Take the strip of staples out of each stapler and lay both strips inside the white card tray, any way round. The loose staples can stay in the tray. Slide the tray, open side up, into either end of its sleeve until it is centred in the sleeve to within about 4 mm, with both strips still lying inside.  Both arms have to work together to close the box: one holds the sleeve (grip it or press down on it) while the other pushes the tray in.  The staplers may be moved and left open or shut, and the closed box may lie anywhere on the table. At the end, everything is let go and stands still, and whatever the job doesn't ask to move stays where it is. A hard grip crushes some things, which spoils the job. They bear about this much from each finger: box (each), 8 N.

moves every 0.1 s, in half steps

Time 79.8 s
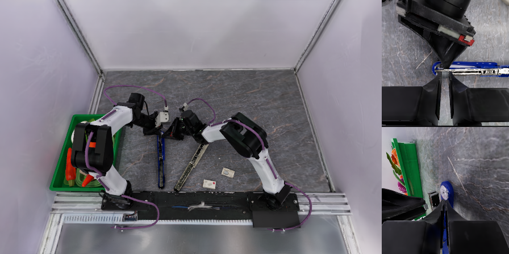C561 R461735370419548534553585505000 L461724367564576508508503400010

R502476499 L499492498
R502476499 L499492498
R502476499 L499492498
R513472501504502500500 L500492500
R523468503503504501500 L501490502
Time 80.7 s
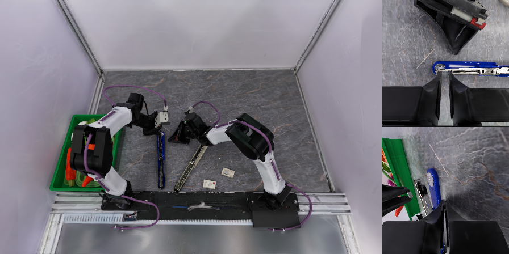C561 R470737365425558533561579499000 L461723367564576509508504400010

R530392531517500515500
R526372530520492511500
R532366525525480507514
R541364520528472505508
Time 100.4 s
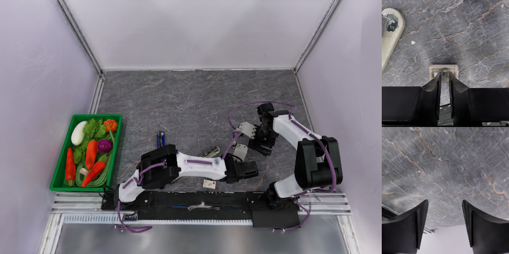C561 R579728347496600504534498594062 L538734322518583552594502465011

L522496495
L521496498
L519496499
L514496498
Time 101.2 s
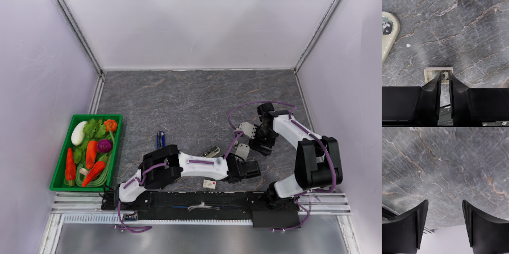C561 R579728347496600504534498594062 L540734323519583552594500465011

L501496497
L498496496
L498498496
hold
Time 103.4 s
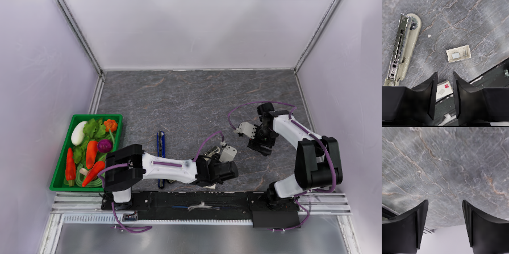C561 R579728347496600504534498594062 L525723319540576552581497442025

L483462475514558470508
L481464475514560470508
L477466475515560470506
L477466475516560471500
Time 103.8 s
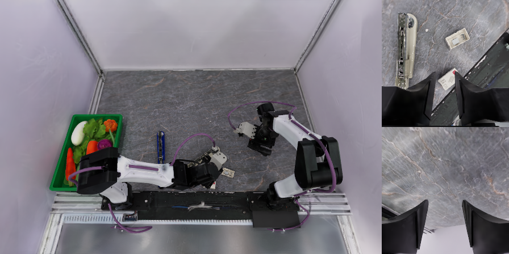C561 R579728347496600504534498594062 L518721316556570545566495425032

R484484492 L474464479516558471508
R469470483 L474464479516560471507
R444468471503502503500 L477466477514556472513
R424468465506504504500 L479470476515552474508
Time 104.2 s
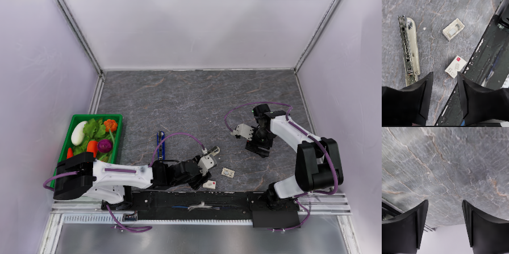C561 R574726344496600503531499595062 L510718314572561534545495411044

R417474463507506506500 L485474476514548477506
R419484456504510505500 L483478475513548479500
R421492451502512504500 L479478476513546479500
R423494450502514506500 L477478475513546479500
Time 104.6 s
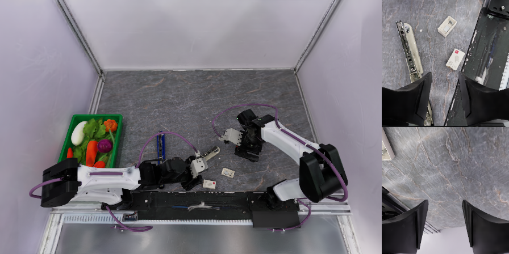C561 R561724338494600504528498596062 L505716312580554524530498405047

R420492454504514505500 L475480471513546479508
R419492456505516507500 L474482470511548480508
R418492459505516507500 L473486468512548482505
R417490463507516506500 L468492466511548485508
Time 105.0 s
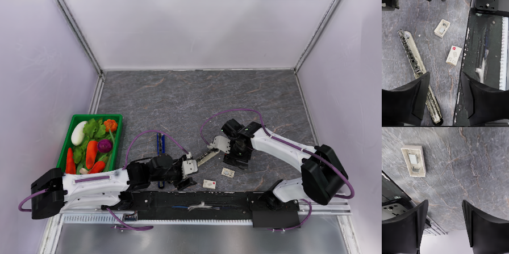C561 R549724329494600503528499596062 L500713312588546515516502401055

R415490469508516508500 L467498462512550486507
R416490477508516508500 L467502462509548490506
R429488491508516510500 L474504463507542491500
R438494496508516510500 L475510461505540491500
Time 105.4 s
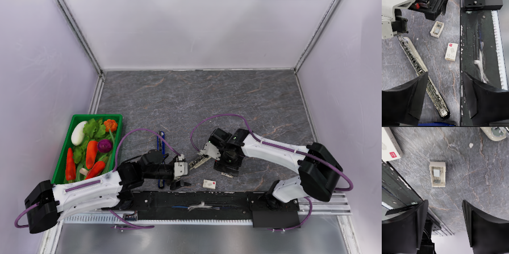C561 R540724323494600503530498595062 L495711311591541505502507400062

R445496499508514510500 L475516461505540491500
R447500498508510510500 L476518463505538491500
R449498502508508510500 L479516465505536491500
R458494509508508510500 L488512466503530492500
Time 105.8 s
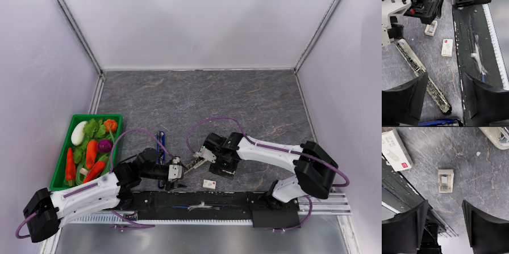C561 R536725321495600504532498595062 L492712309592540497493509401062

R466498512508508508500 L494514470498524496500
R472502516506506504500 L497518473496520500500
R474508515503506501500 L497522477493516503500
R476510515502504499500 L499524481492514506500
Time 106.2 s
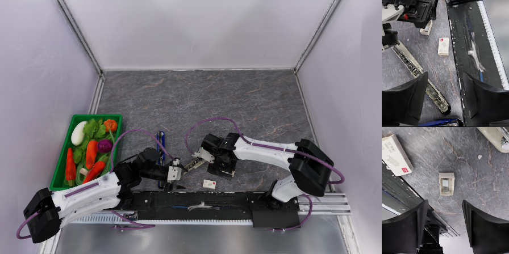C561 R535728321497600503533498594062 L491714308591541492488508401062

R475508513502504499500 L499522483490512507500
R476502515 L502512484492512501500
R476496515505504507500 L503500488496512495500
R475492513508502508500 L506490489499512492500
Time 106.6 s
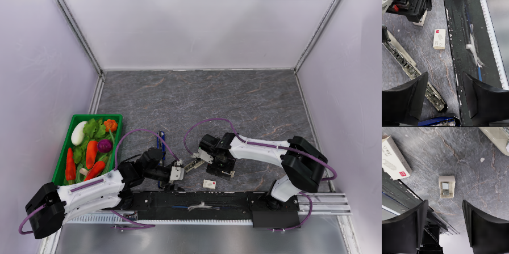C561 R535729321500600501533499594062 L490719307588547490487503401062

R475490513508502508500 L506484489500512489500
R477490512508502508500 L508484488500512489500
R478490514506504508500 L508484488500512489500
R479492513505504507500 L507486491501510491500
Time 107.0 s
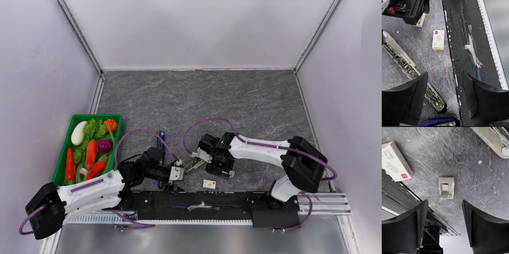C561 R533729322498600503534498594062 L491719306588546488485502401062

R486494508504502505500 L508488492501508493500
R493498505 L507490495501504493500
L504492498
L503494501
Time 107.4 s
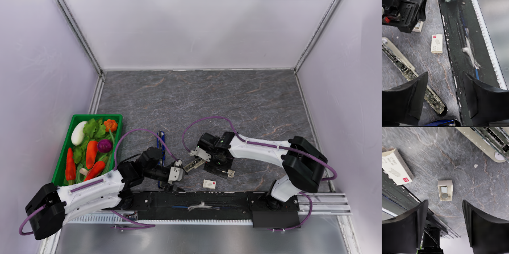C561 R532728323496600504535497594062 L491717306589543486482503402062

hold
L498504501
L498506501
L498506501
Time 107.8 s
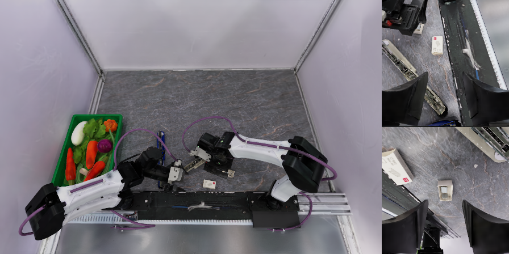C561 R532728323496600505535497594062 L492716306590542485482504402062

L497506499
L497506499
L497506499
L497506499
R502512499496500495500 L496506500
R502524499493500490500 L496506502
R500534500489500485500 L496506502
R497532503490500487500 L497506499
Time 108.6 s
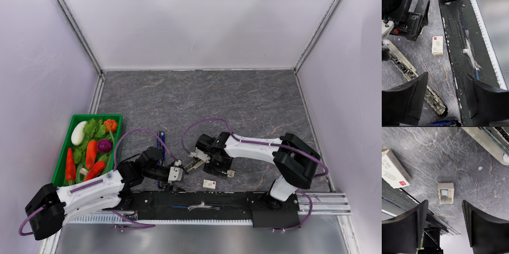C561 R532732322503600500535499594062 L492716306590542486482504402062

R495520504494500492500 L497506499
R495514504496500495500 L497504499
R497512503496500495500
R497514503495500493500
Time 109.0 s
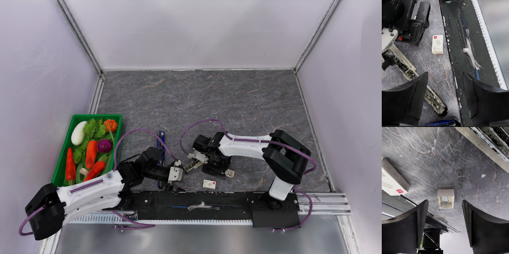C561 R532735322507600498535500594062 L491717306590542486483504402062

R499512503496500495500
R499512503496500495495
R499512503496500495495
R497508503498500496495
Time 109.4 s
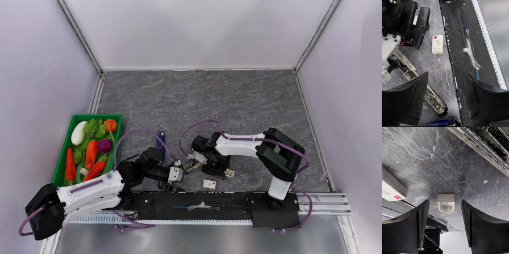C561 R532737322509599496535501594058 L491717306590542486483504402062

R499504503498500496495
R501498502499502498495
R499496503500500500495
R501498502500500500495
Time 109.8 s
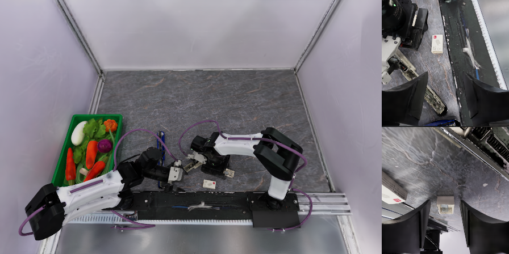C561 R532738323510599496535501594053 L491717306589543486483504402062

R501498502500500500495
R501498502500500500495
R501498502500500500495
R501498502500500500495
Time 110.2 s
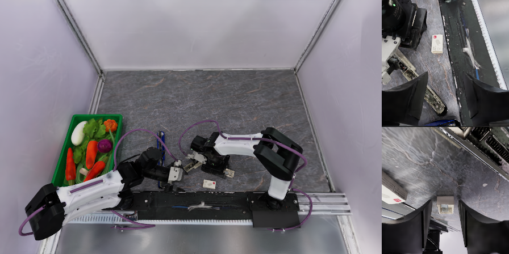C561 R532738323510599496535501594046 L491717306589543486483504402062

R500500500500500500495
R502500499499500498495
R502500499499500498495
R502500499499500498495
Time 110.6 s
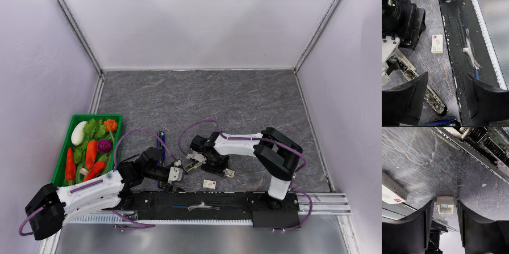C561 R531738323510599496535500594040 L491717306589543486483504402062

R504500498499500498495
R504500498499500498495
R504500498499500498495
R504500498
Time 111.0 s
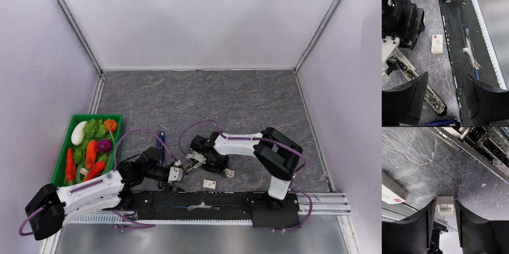C561 R531738323510599496535500594034 L491717306589543486483504402062

hold
hold
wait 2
R500500500500500500495
R500500500500500500495
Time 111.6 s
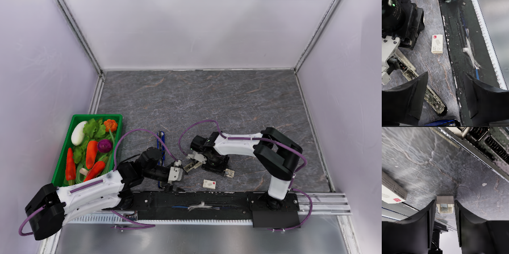C561 R532738323510599496535500594031 L491717306589543486483504402062

R500500500500500500495
R500500500500500500495
hold
hold
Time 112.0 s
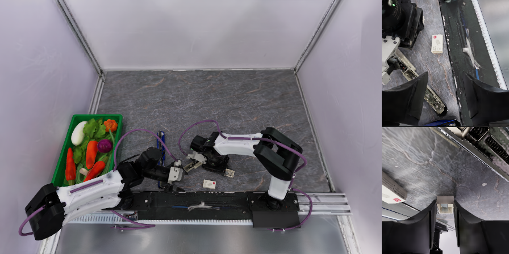C561 R532738323510599496535500594028 L491717306589543486483504402062

hold
hold
R500500500500500500508
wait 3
R500488500
R501476497
R504466498500510500500
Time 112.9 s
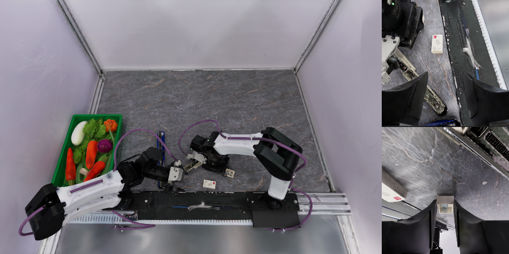C561 R532737323511599495535501594028 L491717306589543486483504402062

R506458500501518502500
R514460503502532504500
R521464504502544506500
R528472505502554504500
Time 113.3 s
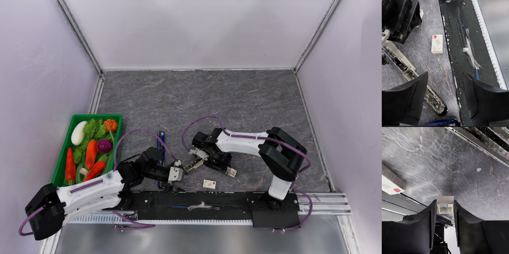C561 R533733323512599495543500590028 L491717306589543486483504402062

R531480502500558504500
R533488497499560503500
R536492492499560503500
R536492492497560503500
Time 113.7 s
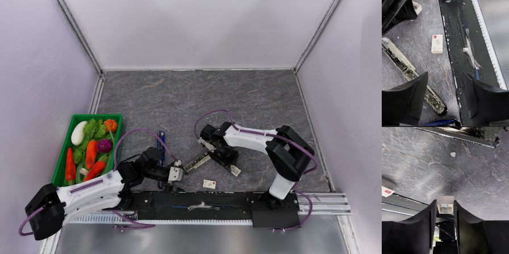C561 R539732326510599494568498573028 L491717306589543486483504402062

R533492490497560503500
R529494492498560505500
R530494489498560505500
R528496490498560505500
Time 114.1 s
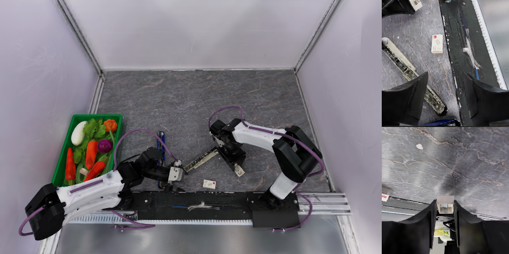C561 R544731326509599492584497554028 L491717306589543486483504402062

R527496493498560505500
R526496494498560505500
R527496491498560505500
R527496491499560507500
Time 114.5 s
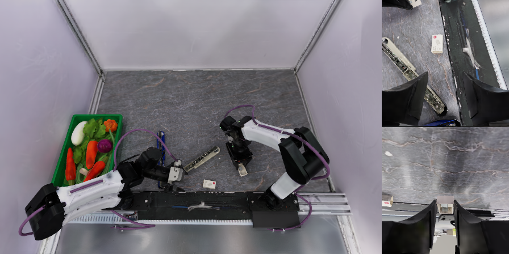C561 R549731327507599490596497528028 L491717306589543486483504402062

R526496494500560506500
R524496494500560506500
R522498495500558506500
R522498495500558506500
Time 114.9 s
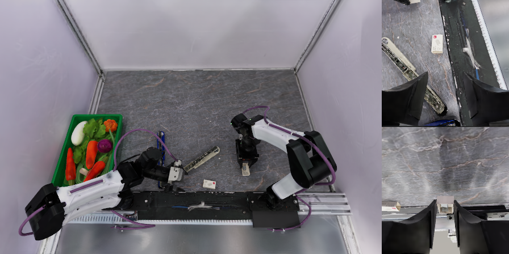C561 R555730328503599489600496497028 L491717306589543486483504402062

R523498497500558506500
R523498499500558506500
R523500499500558506500
R523500497500558504500
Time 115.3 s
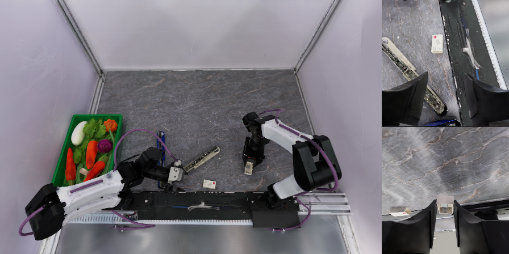C561 R560730329500599489595496469028 L491717306589543486483504402062

R521500498500558504500
R522500500500558506500
R522500500500560506500
R523500497500560506500
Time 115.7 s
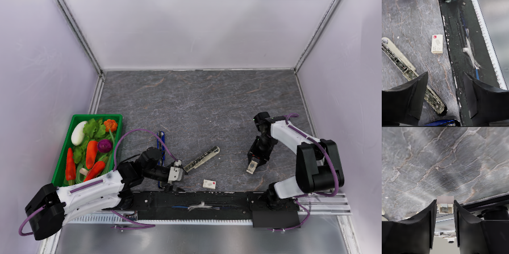C561 R565730330497599490583496444028 L491717306589543486483504402062

R522500500502558506500
R520500500502558506500
R520500500502558506500
R520502502502558506500
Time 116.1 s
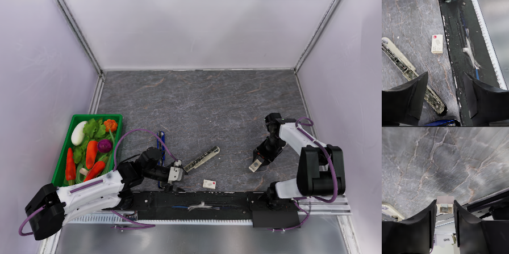C561 R570730330495599491564496423028 L491717306589543486483504402062

R520504502502558506500
R513510501502554506500
R504518500502548506500
R496528500504532505500
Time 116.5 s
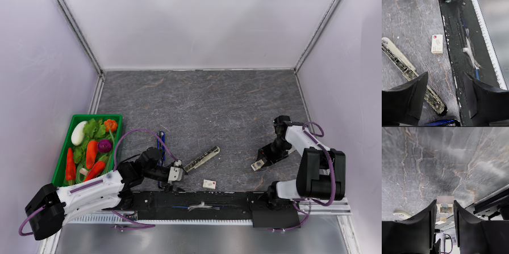C561 R574732330493599492544496410028 L491717306589543486483504402062

R493534503504520505500
R492530506506512504500
R492526508506508504500
R493524505504508505500
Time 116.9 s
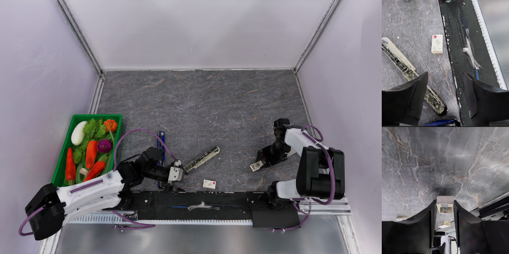C561 R574735330493600493540496408028 L491717306589543486483504402062

R493522503502506506500
R492516501502506506500
R492512501502504506500
R493508499502504506500 L520490502
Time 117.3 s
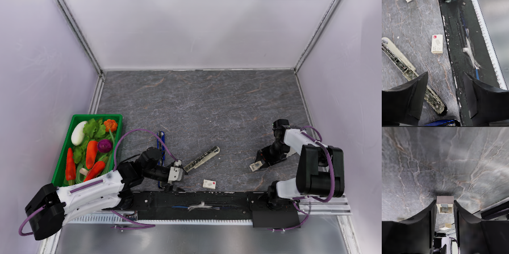C561 R574737330493600494539497408028 L491717306589543486483504402062

R492506497502504506500 L540480503
R491506495500504504514 L568482506503500497500
R491506495500504504514 L593480515506496493500
R495504498500504504511 L609480526510492487500
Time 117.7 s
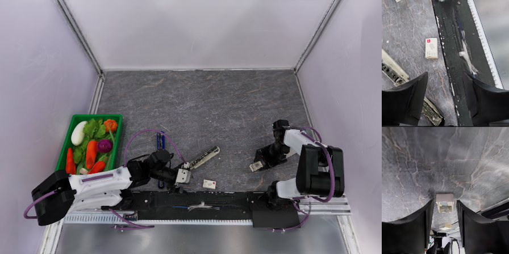C561 R573737330492600494538497408040 L498721303586547480478499402062

R496502500502502504510 L618476533511488485500
R498502501501502502509 L621468536513488479500
R500500500501502502507 L619462535512488477500
L596462531510488478500
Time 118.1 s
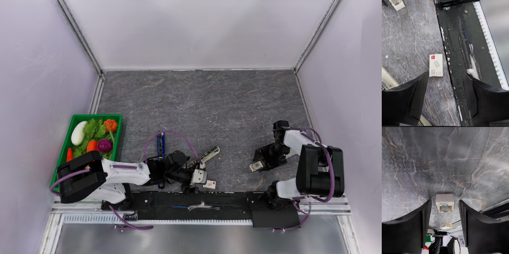C561 R573738330491599494537498407049 L511723304586547482479500402062

R511500506 L582470529509490481500
R516500508 L569476525508490484500
R523500512 L565482520507492486500
R521498513 L557484517507492486500
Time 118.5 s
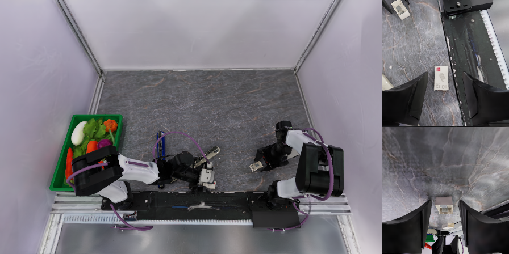C561 R575738330489599494534497406049 L518725305588545484481502402062

R515496515503492501500 L546476517507494486500
R517494519504492500500 L537478517506494489500
R519494520504492498500 L533480516505494491500
R522494521504492498500 L530486515504494494500
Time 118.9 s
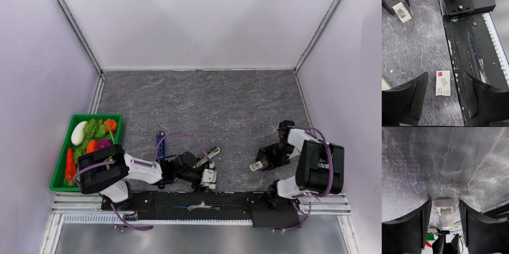C561 R576738331489599493534498406049 L520725306588544484481503402062

R524494520504492498500 L526494515502494495500
R524494520504492498500 L525496513503494497500
R520494517504492498500 L525492513502494495500
R515494515504492498500 L525486513504496494500
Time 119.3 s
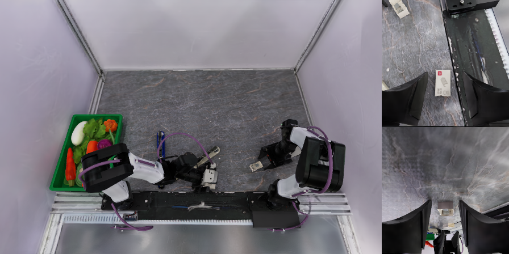C561 R579738332488599494534498406049 L520728306587546484482502402062

R510494513504492498500 L525480513503496492500
R507494512504492498500 L525476513505496491500
R507494512502492499500 L525478513505496491500
R507494512502494499500 L524478511505496491500
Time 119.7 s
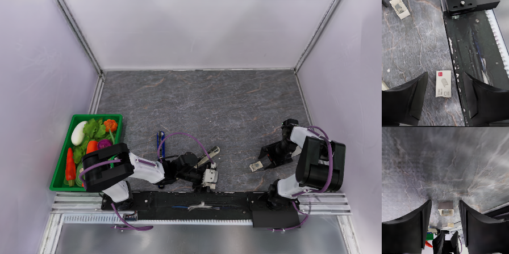C561 R579738333488599494535499406049 L521727306588545485482502402062

R507496510 L522480510503496492500
R503498503 L514488507502496495500
L505496502
hold
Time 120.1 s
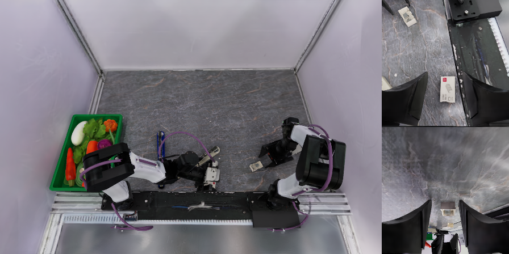C561 R580738334488599495537499407049 L523725308590543487484504401062

hold
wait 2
L498512496498502505500
L500524494497502508500
L501534493496502510500
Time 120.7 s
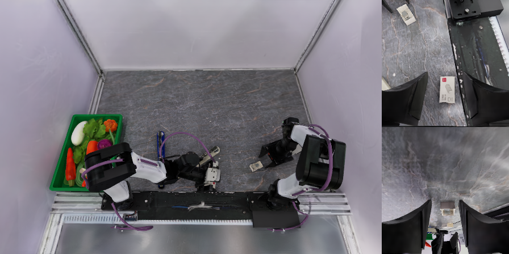C561 R580738334488599494537499407049 L524726308589544487484504401062

L501534493496502510500
L500524496499502507500
L502516499498502505500
L502514499
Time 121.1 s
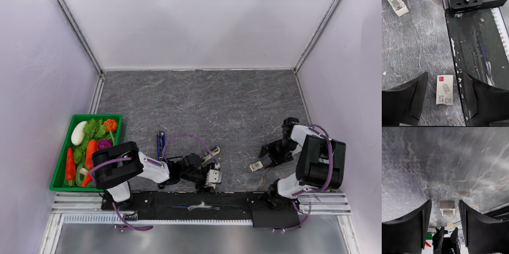C561 R580738334488599494537499407049 L523731307586548485483501401062

L503516501498502505500
L500514500
L502512499500502504495
L500512500500502504495
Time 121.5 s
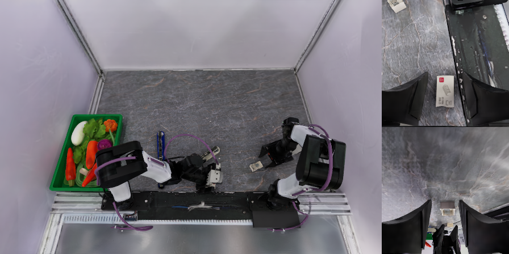C561 R580738334488599494537499407049 L524733307586550485483500401059

L500510500500502504495
L499508498500502504495
L497504499499502503495
L497504499499502503495
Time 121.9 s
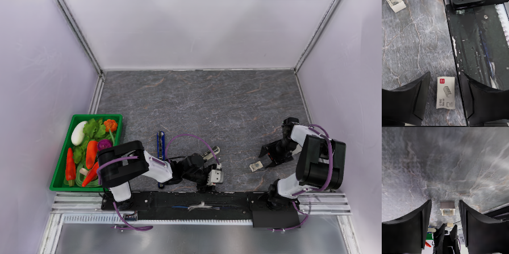C561 R580738334488599494537499407049 L524734307585550485483500401053

L495506498499502503495
L495506498499502503495
L495506498499502503495
L495504498499502503495
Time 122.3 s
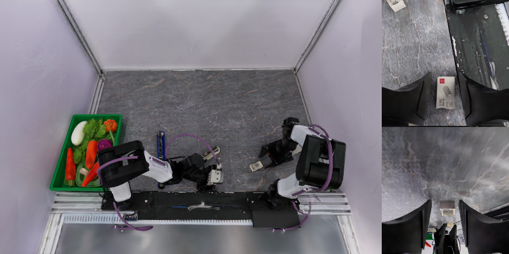C561 R580738334488599494537499407049 L524734307585550485483499401046

L497504497499502503495
L497504499499500503495
L497502499500500500495
L500500500500500500495
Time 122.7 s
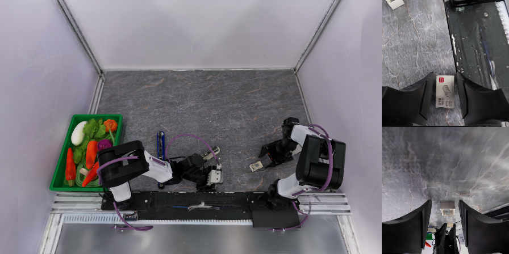C561 R580738334488599494537499407049 L524734307585551485483499401040

L500500500500500500495
hold
hold
hold
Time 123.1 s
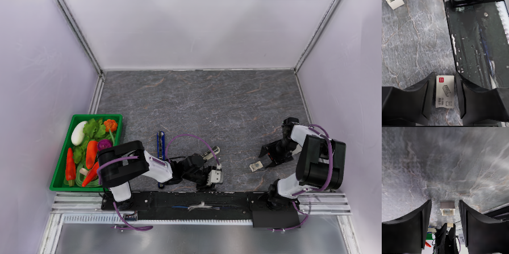C561 R580738334488599494537499407049 L524734307585551485483499401036

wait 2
L500500500500500500495
L500500500500500500495
L500500500500500500495
hold
